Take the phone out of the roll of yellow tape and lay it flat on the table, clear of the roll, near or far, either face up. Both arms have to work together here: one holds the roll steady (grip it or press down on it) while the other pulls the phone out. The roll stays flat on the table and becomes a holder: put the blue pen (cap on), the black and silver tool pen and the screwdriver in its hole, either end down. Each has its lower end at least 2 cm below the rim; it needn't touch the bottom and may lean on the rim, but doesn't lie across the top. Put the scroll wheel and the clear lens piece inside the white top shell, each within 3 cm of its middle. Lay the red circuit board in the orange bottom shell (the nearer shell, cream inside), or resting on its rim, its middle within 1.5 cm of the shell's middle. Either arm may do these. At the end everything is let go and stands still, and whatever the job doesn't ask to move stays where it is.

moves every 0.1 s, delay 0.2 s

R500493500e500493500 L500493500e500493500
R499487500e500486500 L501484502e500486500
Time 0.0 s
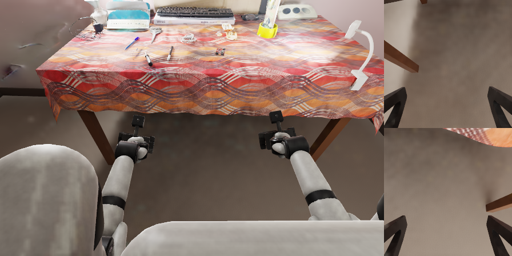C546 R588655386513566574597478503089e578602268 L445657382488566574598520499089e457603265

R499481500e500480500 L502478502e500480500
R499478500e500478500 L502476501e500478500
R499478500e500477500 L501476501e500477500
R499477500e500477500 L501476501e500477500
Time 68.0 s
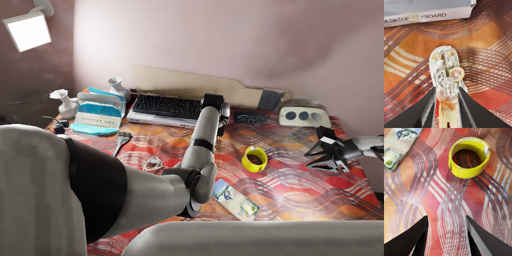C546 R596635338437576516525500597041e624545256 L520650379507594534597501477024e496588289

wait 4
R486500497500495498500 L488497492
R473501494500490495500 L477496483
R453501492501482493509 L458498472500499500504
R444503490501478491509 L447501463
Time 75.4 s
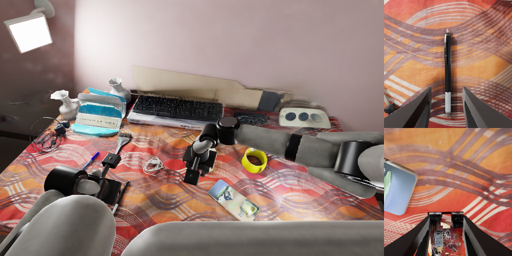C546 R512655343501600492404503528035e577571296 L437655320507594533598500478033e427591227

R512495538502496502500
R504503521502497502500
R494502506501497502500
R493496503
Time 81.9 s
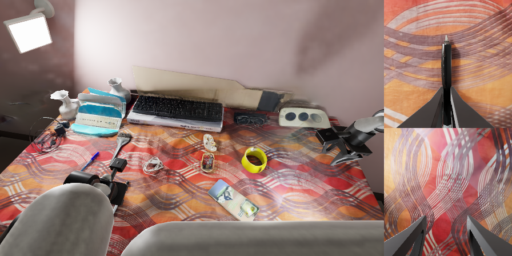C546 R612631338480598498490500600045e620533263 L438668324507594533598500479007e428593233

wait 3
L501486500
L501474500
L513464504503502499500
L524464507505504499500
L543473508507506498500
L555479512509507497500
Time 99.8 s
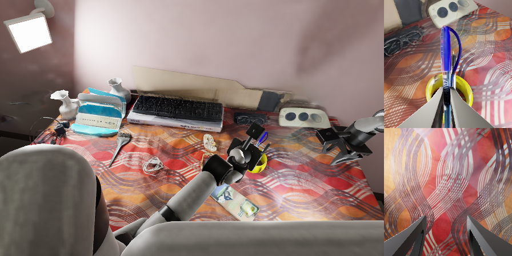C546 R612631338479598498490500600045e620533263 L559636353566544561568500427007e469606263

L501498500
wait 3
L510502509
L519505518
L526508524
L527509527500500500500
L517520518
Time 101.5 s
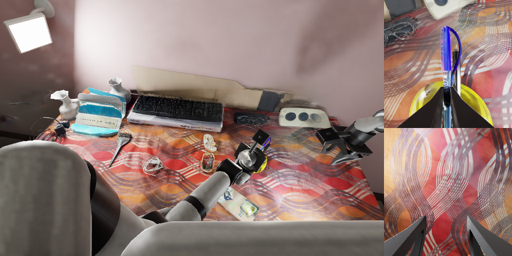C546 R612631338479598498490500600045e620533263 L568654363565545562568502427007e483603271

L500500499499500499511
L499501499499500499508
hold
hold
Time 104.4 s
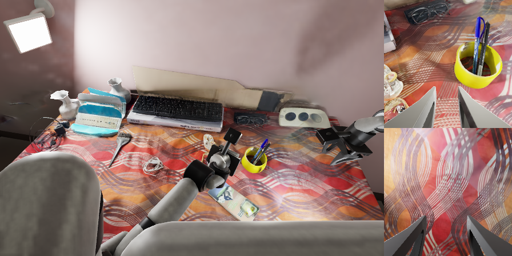C546 R612631338479598498490500600045e620533263 L532642351549556567582498442026e459607252

L439502481491488505505
L440502480490489504507
L439501481491488504505
L439502480491488505507
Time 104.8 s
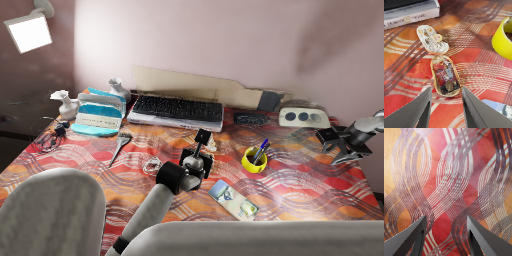C546 R612631338479598498490500600045e620533263 L507642346533566567591497458035e455608240

L442503478491488504505
L442502477491488503500e499498477
L443502475490489502500e479490483
L445504474490490502500
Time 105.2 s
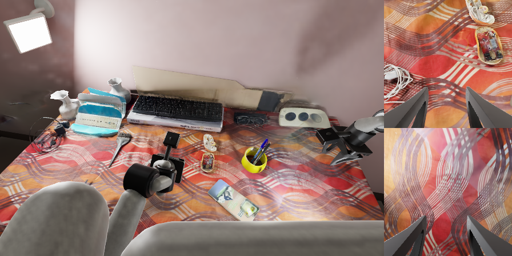C546 R612631338479598498490500600045e620533263 L481642338517575564597499476041e450607231

L440504474491490504500
L443505472490489503500
L445506470490489502500
L446507470490489501500
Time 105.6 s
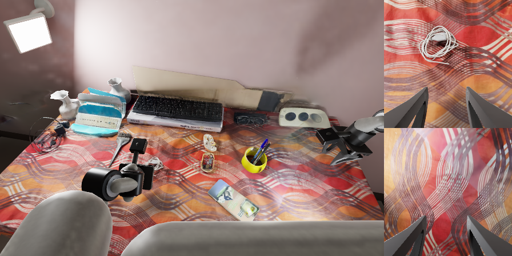C546 R612631338479598498490500600045e620533263 L457643329506583556600498492041e442603225

L446507470490489500500e511501486
L447508470490489499500e510501491
L445508471490488499500
L448510473491489500500
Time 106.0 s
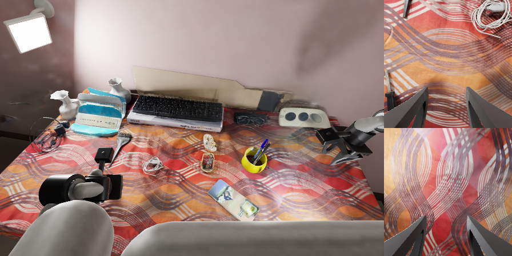C546 R612631338479598498490500600045e620533263 L434645318497589546600499507041e442601220

L453510476491490499500
L469518485493494499500
L480524495496497500500
L494515501
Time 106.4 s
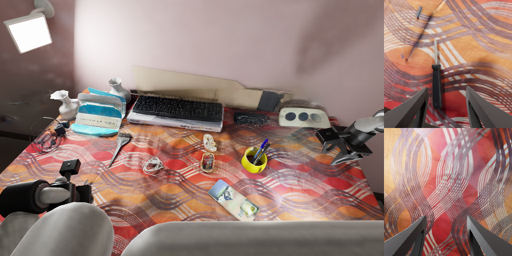C546 R612631338479598498490500600045e620533263 L415650307492594534598501522041e441600218

L497504500
hold
L500498501
L500498501
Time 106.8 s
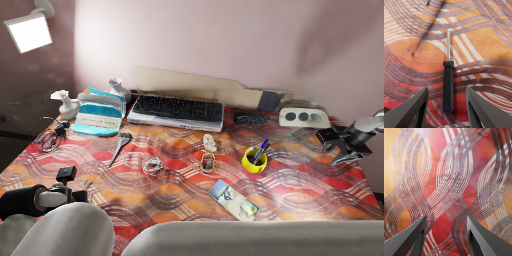C546 R612631338479598498490500600045e620533263 L413655308492594533598501522041e439599219

hold
L500498501
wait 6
L500509503
L500520506500501500500
L498526507
L495524507
L497516507
L497509503
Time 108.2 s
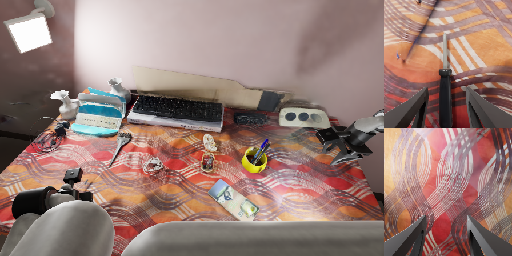C546 R612631338479598498490500600045e620533263 L414664310492594533598501521041e438599221

L498507501
L499508499e505503501
L500505499500500499467e506503501
L500502499500499498467
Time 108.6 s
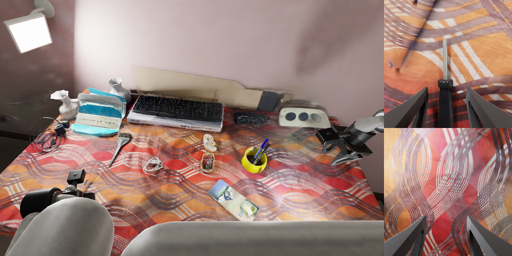C546 R612631338479598498490500600045e620533263 L413667312491594533598502520041e438599223

L500500499500499499480
L499500498500499499495
L500501498500499499494
L500501498499499499494
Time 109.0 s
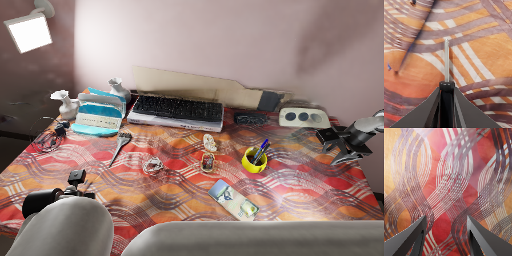C546 R612631338479598498490500600045e620533263 L413667312492594534598501520014e439600223

L500501498
L499500498
hold
hold
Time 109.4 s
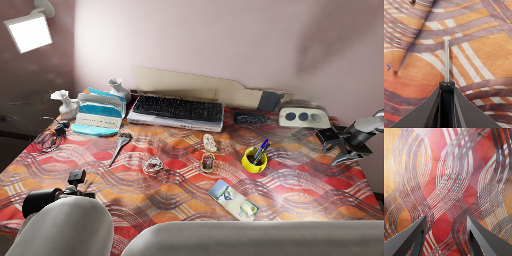C546 R612631338479598498490500600045e620533263 L413668312492594534598501520014e439600223

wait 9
L500486500
L500472500
L515464508504504500490
L530466514507507500490
L549475516509510500490
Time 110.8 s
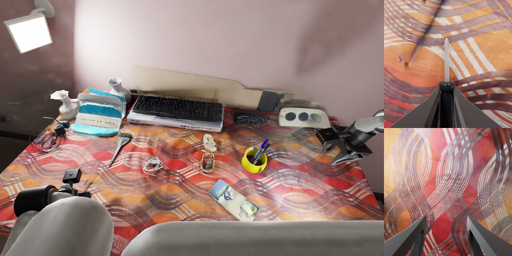C546 R612631338479598498490500600045e620533263 L413660312493594533598501520014e440600222

L559483517510512500490
L567485521512514499490
L562483522512513500490
L562481522512512500490
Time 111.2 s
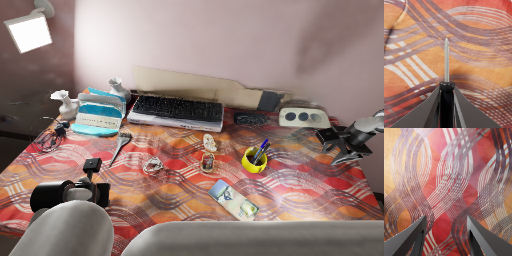C546 R612631338479598498490500600045e620533263 L435653318501589545600497504014e442601220

L563481522513513500490
L562480523513513500490
L560480524513513500490
L560479525513513499490
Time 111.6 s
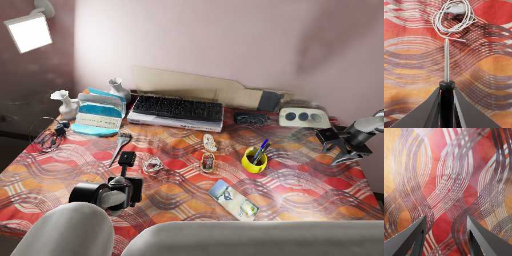C546 R612631338479598498490500600045e620533263 L461650325511582556599496487014e442602221

L561480525513513499490
L561481525513513498490e514509521
L559482526513512498490e520511521
L564482525512512494490
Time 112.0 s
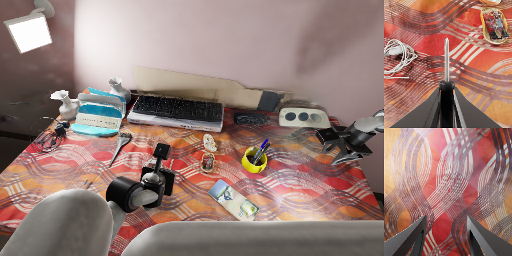C546 R612631338479598498490500600045e620533263 L486645334523573564594498467014e441602230

L566482525512513494490
L562483527513512495490
L564483525512512493490e525507526
L564483524512513493490e529507525
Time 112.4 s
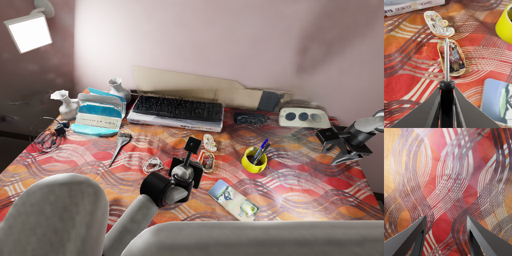C546 R612631338479598498490500600045e620533263 L515642343542560568586498449014e449606241

L567483523511513492490
L567483523511513493490
L565482524512513493490
L555482521510511493490
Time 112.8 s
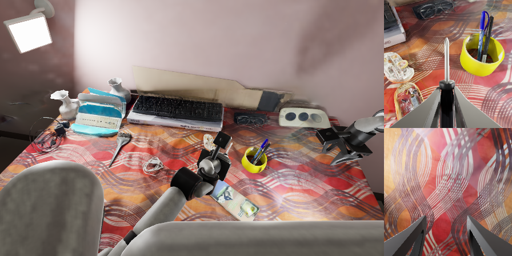C546 R612631338479598498490500600045e620533263 L537641350556549566577498436014e458607250

L546484517508509494490
L526486510506505497490
L512488504504502498490
L503490501
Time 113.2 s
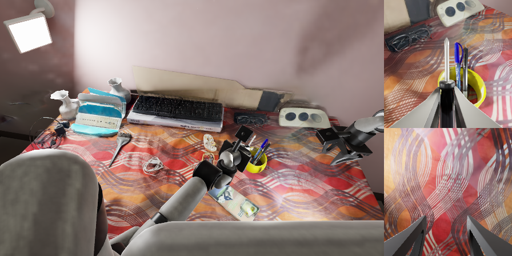C546 R612631338479598498490500600045e620533263 L554639356567540563569499428014e466607259

L502492501
L501492500
L502492500
L502494500
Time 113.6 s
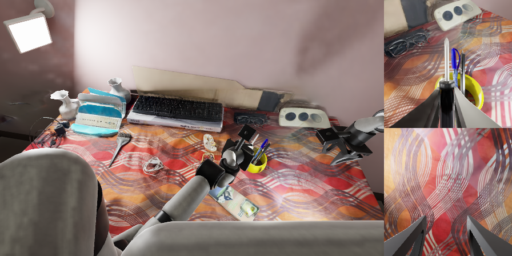C546 R612631338479598498490500600045e620533263 L555638356567539563569500427014e467607260

L501495500
L501496500
L501497500
hold
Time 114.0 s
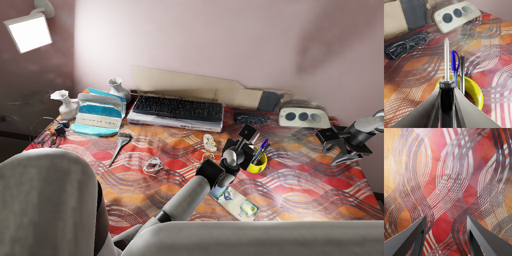C546 R612631338479598498490500600045e620533263 L555637356567538564569500427014e468607260

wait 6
L508501507
L517503513
L526505520499500501490
L530503523
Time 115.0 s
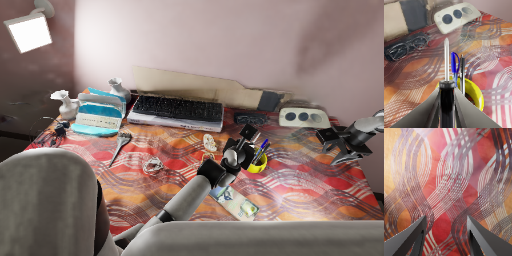C546 R612631338479598498490500600045e620533263 L558638358567538564569501427014e471606262

L525509520
L518517515
L506526507
L501528501
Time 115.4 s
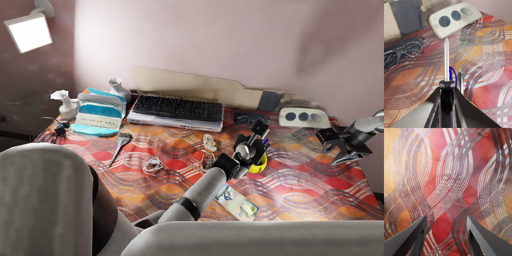C546 R612631338479598498490500600045e620533263 L568642365567537564568501427014e480604269

L498522500
L499515499
L499511499
L498513498
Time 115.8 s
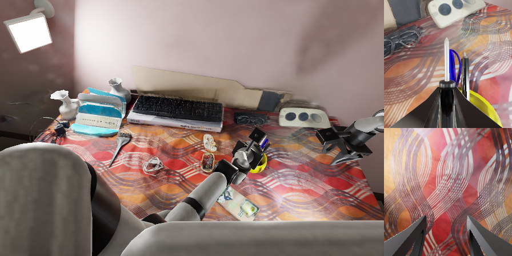C546 R612631338479598498490500600045e620533263 L567651365567538564568502427014e484603271

L498510498
L499505498
L500501499498500499514
L500501500498500499511
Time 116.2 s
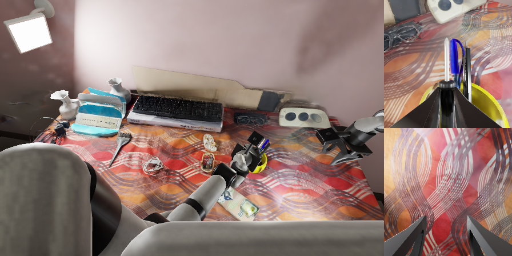C546 R612631338479598498490500600045e620533263 L567655365567538564568502427014e484603271

L500501500498500500509
hold
hold
hold
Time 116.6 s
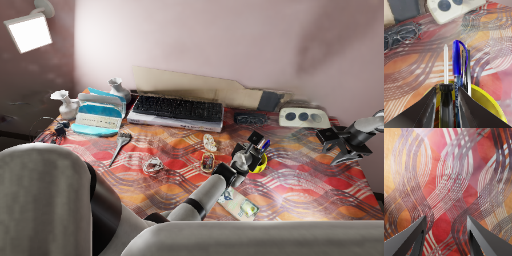C546 R612631338479598498490500600045e620533263 L567654365567538563568501427024e485603271

hold
hold
hold
hold
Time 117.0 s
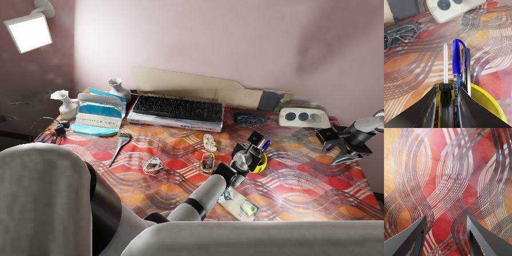C546 R612631338479598498490500600045e620533263 L567655365567539563568501427024e483604270

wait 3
L492491493
L485482486
L476477482500498501500
L469482480498496503500
L457485489493491508520
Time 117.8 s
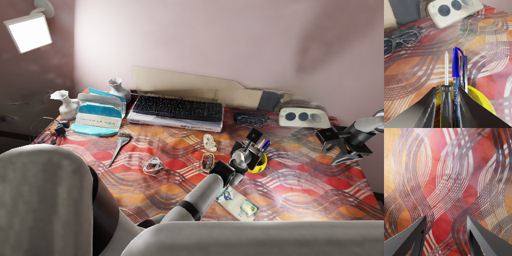C546 R612631338479598498490500600045e620533263 L563647362567538563569499427024e478605267

L449487498489485512520
L445488506486482513518
L443490509485480512507
L451493509486483510500
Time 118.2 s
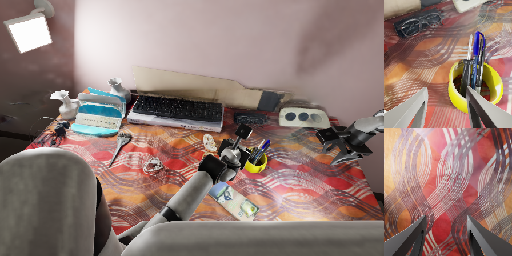C546 R612631338479598498490500600045e620533263 L544642360549556566581499441045e471607261

L462491507488486507500e523502499
L481492505494492504500e519502498
L496494502499497500500
L503498499
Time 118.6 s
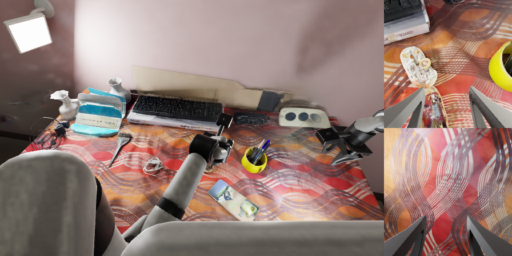C546 R612631338479598498490500600045e620533263 L527640363528572563591501459048e474608262

L501499498
L501499499
hold
hold
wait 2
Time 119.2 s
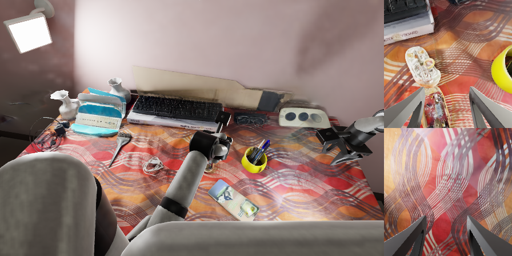C546 R612631338479598498490500600045e620533263 L527640363529572563591500459048e476608262

hold
hold
hold
hold
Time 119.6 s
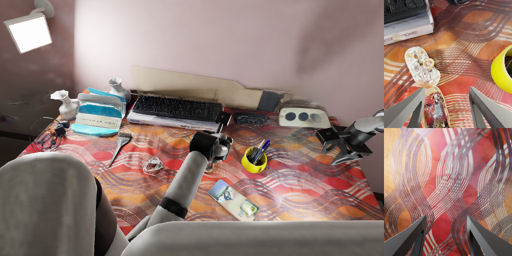C546 R612631338479598498490500600045e620533263 L527640363529572563591500458048e476608262

hold
hold
hold
hold
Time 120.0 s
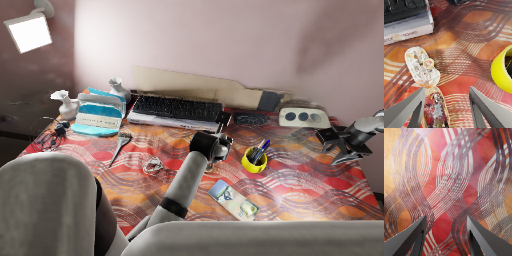C546 R612631338479598498490500600045e620533263 L527640363529572563591500458048e476608262

hold
hold
hold
hold
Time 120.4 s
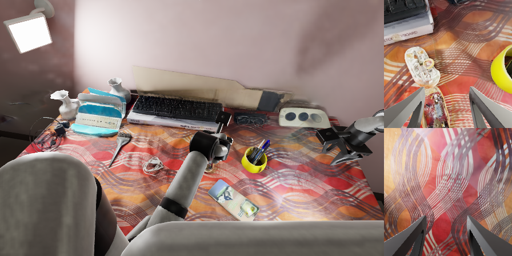C546 R612631338479598498490500600045e620533263 L527640363529572563591500458048e476608261

done
